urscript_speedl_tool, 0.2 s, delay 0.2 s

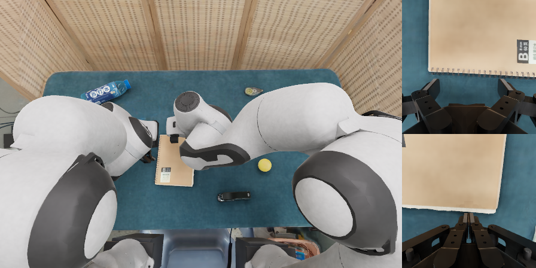R -12 831 293, 6 100 -1, -3 1 100, 1. L -186 843 274, 23 97 1, 2 0 -100, 85. Camera 875, 1 93 37, 100 -1 0

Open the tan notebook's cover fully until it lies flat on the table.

speedl(in_tool([0.000, -0.002, -0.001, 0.00, 0.00, 0.00]), a=5) # right
rq_move(254) # right
speedl(in_tool([0.000, -0.002, -0.001, 0.00, 0.00, 0.00]), a=5) # left
rq_move(0) # left
